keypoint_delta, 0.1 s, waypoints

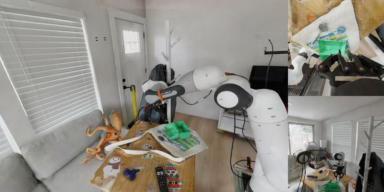R 140 534 810, 41 91 -5, -12 11 99, 31. Camera 619, -2 36 93, 100 6 0

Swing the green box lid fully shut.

R497508504501500503505497504
